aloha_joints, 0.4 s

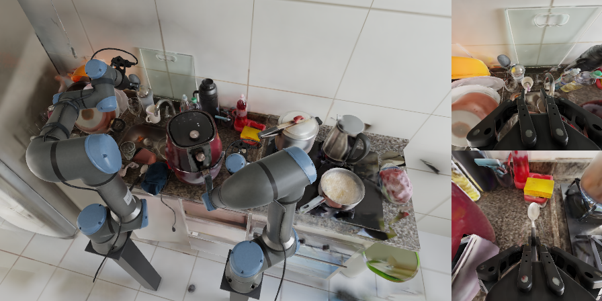R joints -49 -99 -144 3 68 32, 495 -181 81, 60 2 -80, 3 -100 0, 12. L joints -63 -89 -107 -41 74 22, 620 391 336, 60 -1 -80, -1 -100 0, 38. Camera -301 -312 1227, 59 15 -79, 25 -97 0
[-1.093, -1.548, -1.864, -0.710, 1.288, 0.378, 0.43, -0.852, -1.727, -2.509, 0.048, 1.185, 0.564, 0.14]

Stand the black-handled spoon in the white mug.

[-1.093, -1.324, -1.927, -0.730, 1.196, 0.363, 0.43, -0.824, -1.355, -2.324, -0.685, 1.223, 0.821, 0.00]
